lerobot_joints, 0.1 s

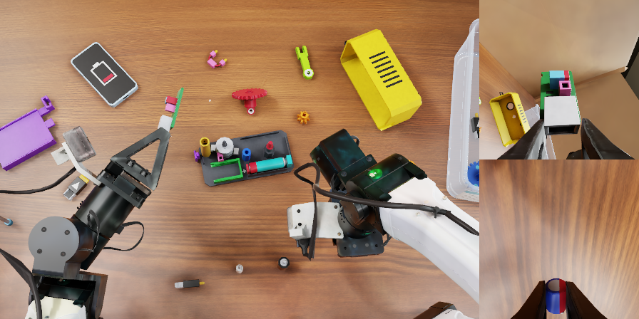R joints 30 81 43 -54 0 -63, 173 -149 57, -3 -1 -100, 100 4 -3, 13. L joints -10 54 2 60 28 -75, 272 126 232, 80 -59 13, -29 -18 94, 22. Camera 19 35 906, 31 -2 -95, -1 -100 1
{"right_j1.pos": 30.0, "right_j2.pos": 80.6, "right_j3.pos": 43.4, "right_j4.pos": -54.3, "right_j5.pos": -0.1, "right_j6.pos": -63.2, "right_grip.pos": 13, "left_j1.pos": -9.6, "left_j2.pos": 54.0, "left_j3.pos": 2.4, "left_j4.pos": 60.2, "left_j5.pos": 27.7, "left_j6.pos": -74.9, "left_grip.pos": 23}

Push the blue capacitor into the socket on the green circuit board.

{"right_j1.pos": 28.7, "right_j2.pos": 80.4, "right_j3.pos": 54.0, "right_j4.pos": -62.8, "right_j5.pos": -0.8, "right_j6.pos": -50.1, "right_grip.pos": 0, "left_j1.pos": -11.1, "left_j2.pos": 63.1, "left_j3.pos": 4.5, "left_j4.pos": 64.9, "left_j5.pos": 32.9, "left_j6.pos": -60.1, "left_grip.pos": 0}
